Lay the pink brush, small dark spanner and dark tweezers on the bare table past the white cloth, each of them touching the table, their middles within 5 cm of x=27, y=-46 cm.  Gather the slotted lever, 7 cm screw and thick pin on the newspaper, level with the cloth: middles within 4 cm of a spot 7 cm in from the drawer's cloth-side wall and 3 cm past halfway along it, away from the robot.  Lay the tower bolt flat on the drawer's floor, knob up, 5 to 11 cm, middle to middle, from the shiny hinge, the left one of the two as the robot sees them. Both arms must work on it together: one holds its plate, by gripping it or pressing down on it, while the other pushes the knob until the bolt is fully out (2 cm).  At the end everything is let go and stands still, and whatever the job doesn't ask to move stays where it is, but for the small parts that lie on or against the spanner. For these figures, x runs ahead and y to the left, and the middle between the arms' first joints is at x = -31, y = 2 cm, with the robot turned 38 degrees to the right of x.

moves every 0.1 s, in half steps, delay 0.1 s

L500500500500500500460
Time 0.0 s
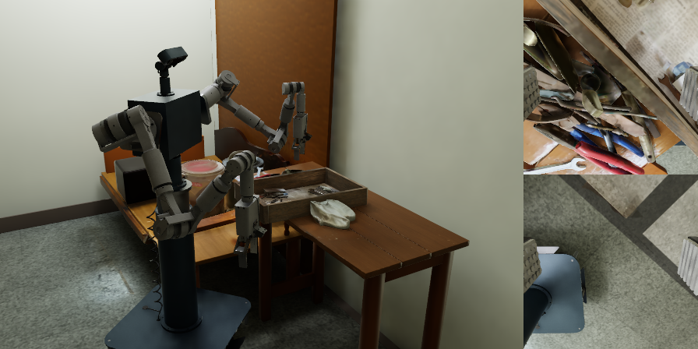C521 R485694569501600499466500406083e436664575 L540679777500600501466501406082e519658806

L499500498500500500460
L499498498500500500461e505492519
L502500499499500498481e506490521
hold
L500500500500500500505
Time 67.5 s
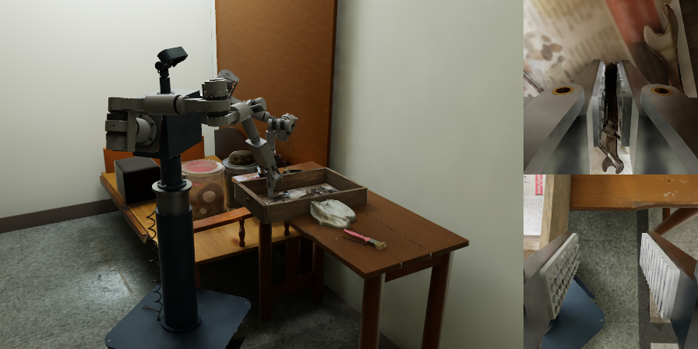C521 R510668662538590520547500412041e465579575 L506712743500600501498499600008e529641808

hold
hold
L501502502505500502500e502500489
L503504503518500504500e507496450
L508500504535500502500e511490409
L508486504545502501500e509482378
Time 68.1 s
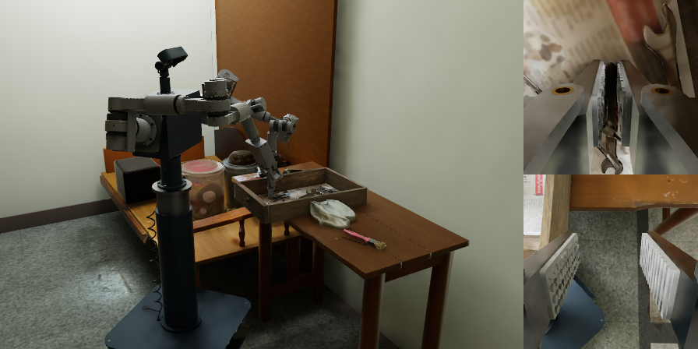C521 R510668662538590520547500412042e465579575 L506712744498598519498481598008e530640797

L507472502547502500500e504476375
L508464497540502498500e498474394
L504472492523500498500e496480431
L501488496508500499500e499490473
hold
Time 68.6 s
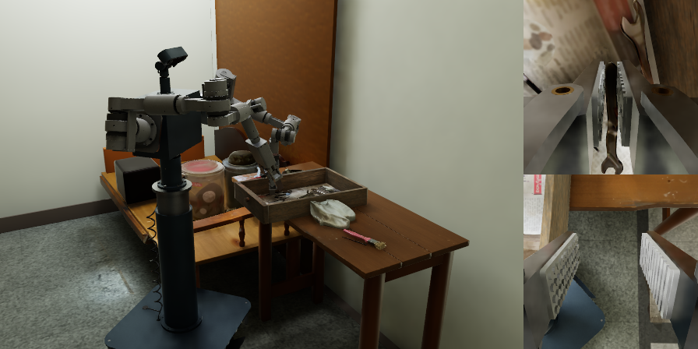C521 R510668662538590520547500412042e465579575 L508706744499591542498458591008e531636778

hold
hold
hold
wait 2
L516494475494502500500e506484494
L560474414478508497500e520442480
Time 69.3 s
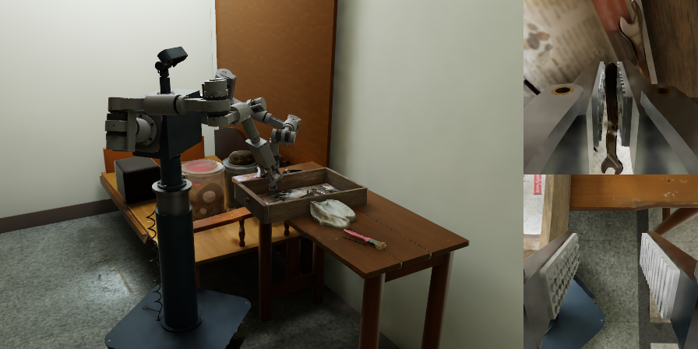C521 R510668662538590520547500412042e465579575 L508706742499591541499459591008e532631776

L610442351463512492500e529398468
L639406320454516485500e528376466
L635388332455516482500e520382474
L592410390469510486500e510420486
L538458458489504493500e502468495
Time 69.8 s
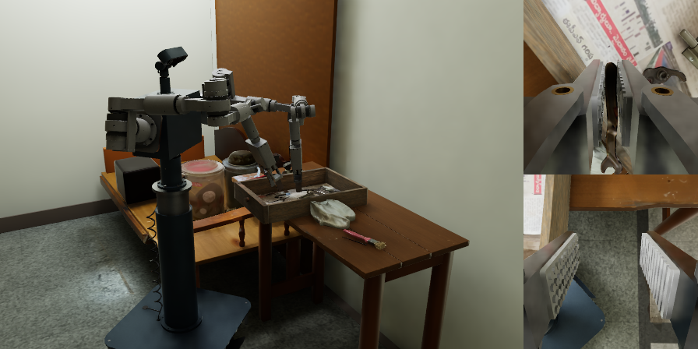C521 R510668662538590520547500412042e465579575 L539684702513599504509495599008e537610770

L507492495
hold
hold
hold
L502506487497502499500e498500494
L509522450493512498500e491500476
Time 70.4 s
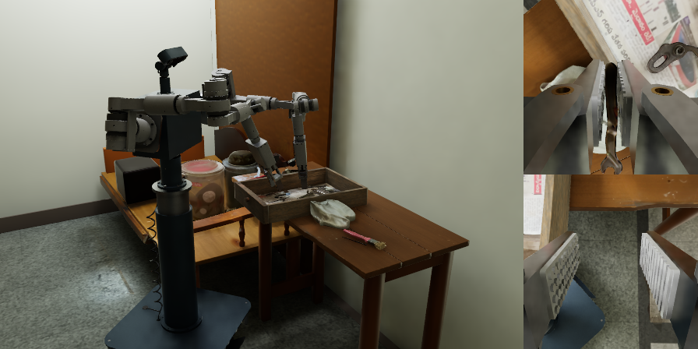C521 R510668662538590520547500412042e465579575 L539684701513599503510495599008e536608767

L522540409490522497500e482500451
L539548379486528492500e473500433
L555544365484532485500e467500427
L567532367484532478500e463498428
L571516378486530473500e463498435
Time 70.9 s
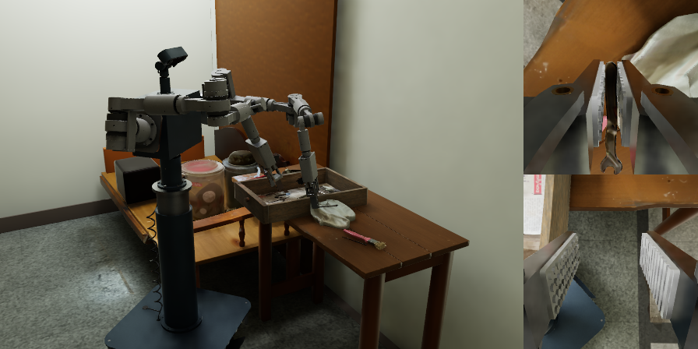C521 R510668662538590520547500412042e465579575 L554696665524595482540507591008e530608753

L564502406489524474500e468500448
L537496444494514483500e481500471
L513498483500504494500e491500488
hold
hold
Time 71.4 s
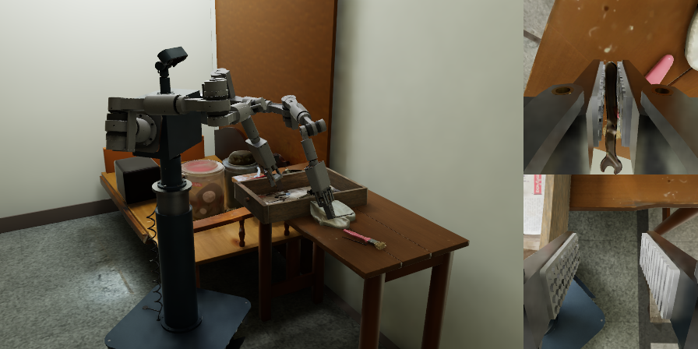C521 R510668662538590520547500412042e465579575 L561695654532592476549506587008e524609745

hold
hold
L513524484499506496500e493518492
L540570453493518486500e469556473
L557598439491524476500e452582462
L544578456496518478500e454568468
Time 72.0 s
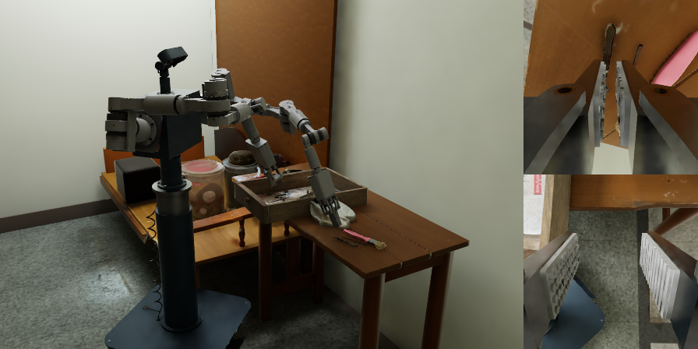C521 R510668662538590520547500412042e465579575 L570708644540586467561502579007e520615742

L514534486500506489500e477530485
L500508500
hold
hold
hold
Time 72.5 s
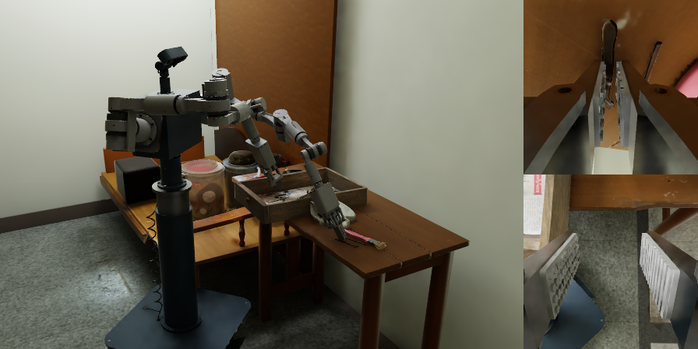C521 R510668662538590520547500412042e465579575 L571711643542584466562501578008e517621739

L500500500498500501514
L500500500498500501514
L501488502500500500512
L500476500
L502470499
L502470499
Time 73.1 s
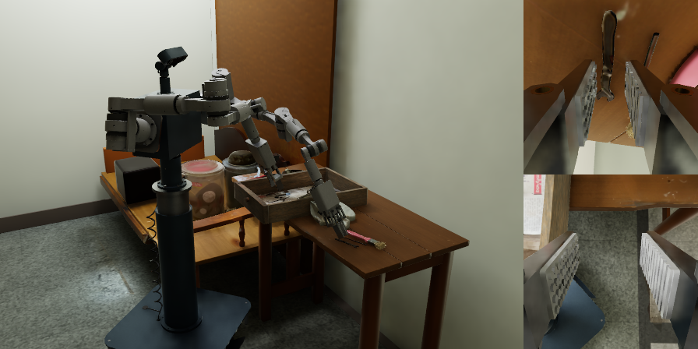C521 R510668662538590520547500412042e465579575 L571708643541584466562501578019e518619739

L502480499
L501492497
hold
hold
hold
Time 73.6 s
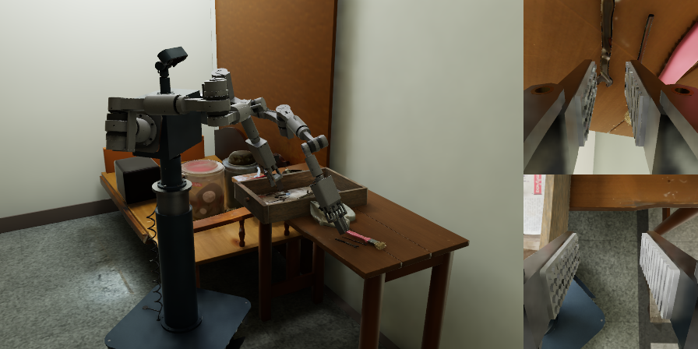C521 R510668662538590520547500412042e465579575 L571705643542584466562501578019e519617740

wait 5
L501500502500500500481
L500498500500500500481
L500500500500500500490
hold
hold
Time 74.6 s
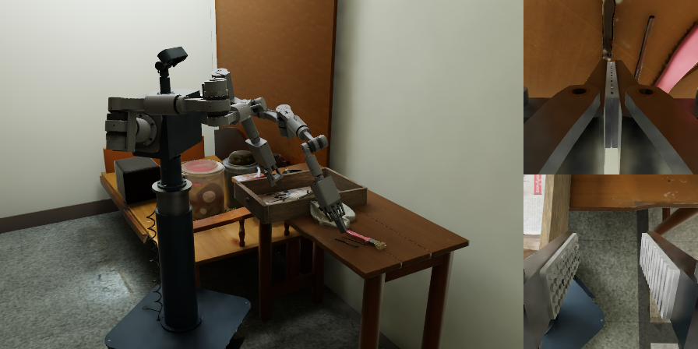C521 R510668662538590520547500412042e465579575 L571705643542584466562501578000e519617740

hold
L506502500499498498500e500502500
L519510499496498489500e501506504
L526520495491500480500e505510509
L518528491487504477500e507514512
L505530490487508481500e507514512
L492530490487510488500e507512512
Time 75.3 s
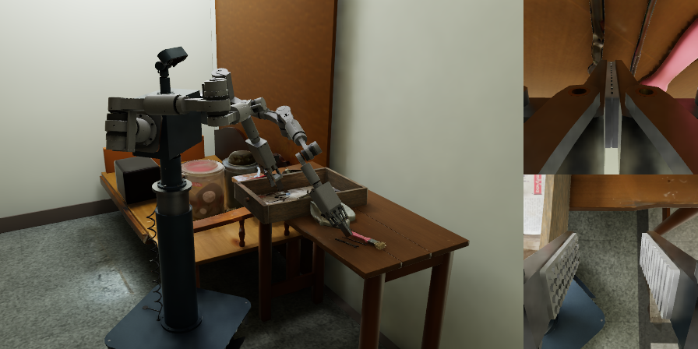C521 R510668662538590520547500412042e465579575 L575709640554573457563499577000e520619742

L490522495492508495500e503508509
L494512500e501504504
hold
hold
hold
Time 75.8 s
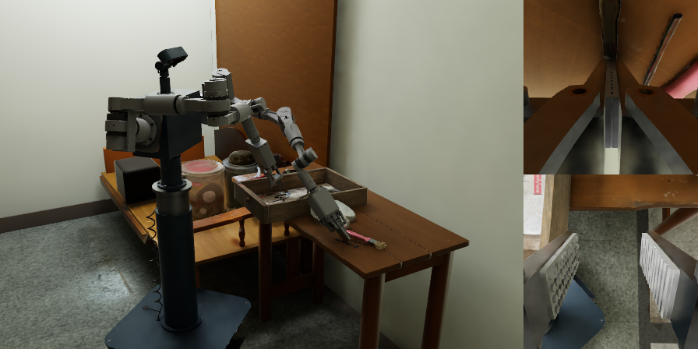C521 R510668662538590520547500412042e465579575 L575712640554569452566500575000e521620743

hold
L503500501
L504500499
L504502499
L504502499
L504502499
L504502499
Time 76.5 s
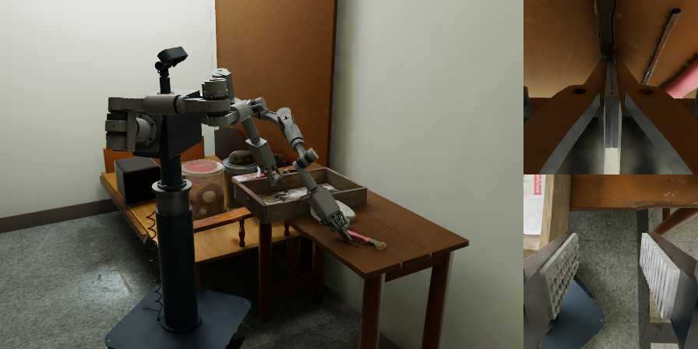C521 R510668662538590520547500412042e465579575 L576712639554569452566500575000e520621743

L504502499
L504502501
hold
hold
hold
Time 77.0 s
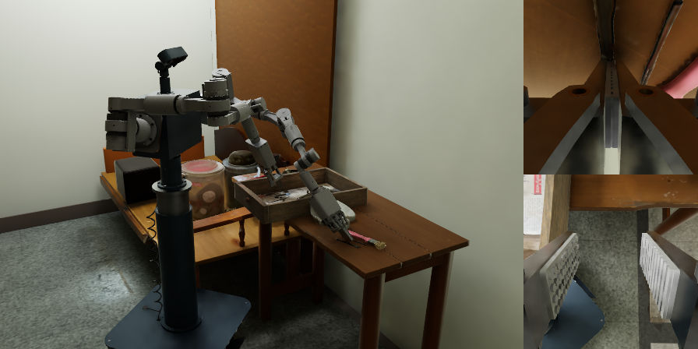C521 R510668662538590520547500412042e465579575 L577712639554569452566501575000e520622743

hold
L504500499
L508500497
L509502497
L508502497
L506502498
L506500498
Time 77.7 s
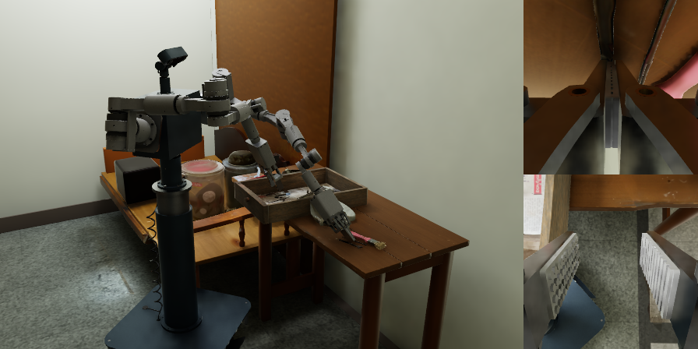C521 R510668662538590520547500412042e465579575 L579712638554569452566500575000e519623742

L506500498
L505500496
L504502499
L504502499
L504500499
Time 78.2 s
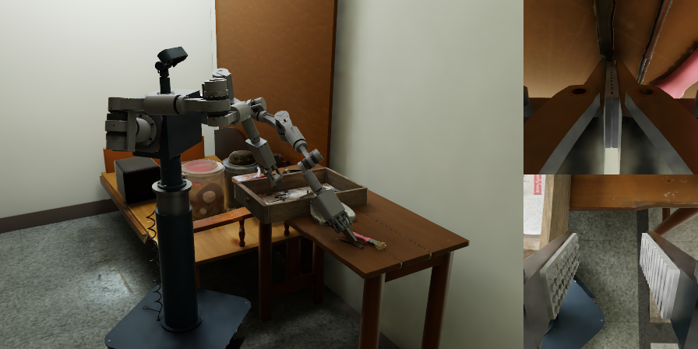C521 R510668662538590520547500412042e465579575 L580712638554569452566500575000e518624742

L504500499
L504500499
L504502499
L504502499
L504500499
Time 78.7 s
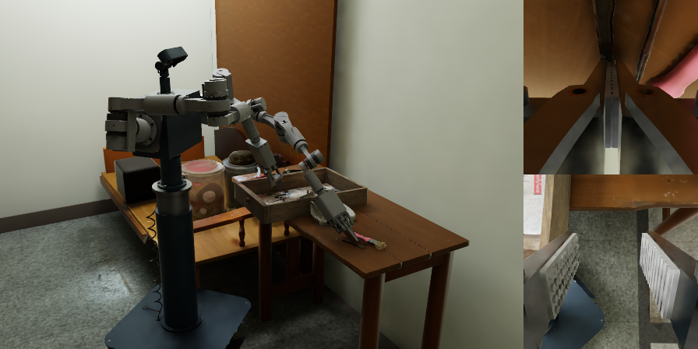C521 R510668662538590520547500412042e465579575 L581712637554569452566500575000e517625741

L504500499
L504502499
hold
hold
hold
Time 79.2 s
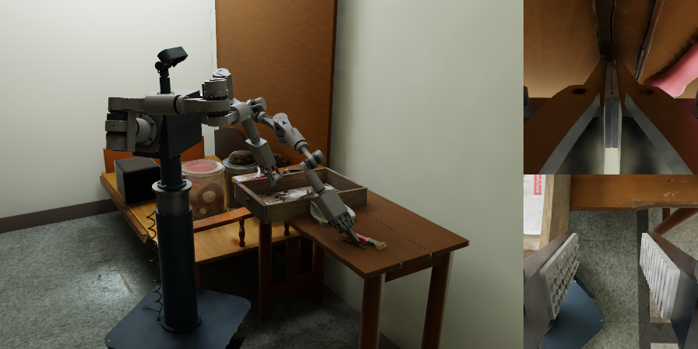C521 R510668662538590520547500412042e465579575 L582712637554569452566500575000e518624741

hold
L496482501e512480504
L494448506e533446514
L496436506e534440517
L503462503e516470509
L504488499
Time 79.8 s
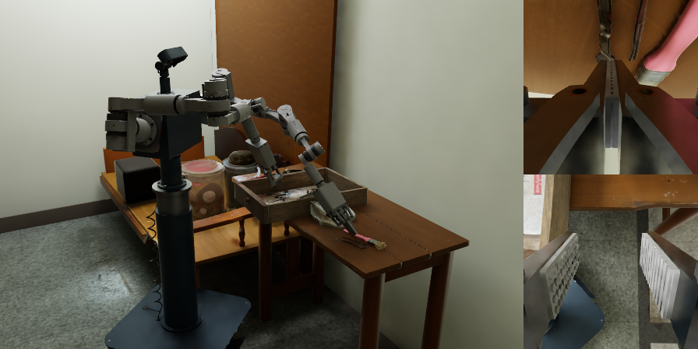C521 R510668662538590520547500412042e465579575 L581703638554569452566500575000e521618743

hold
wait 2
L500498500500500500519
L500498500500500500519
L502498499500500500517
L500500500500500500505
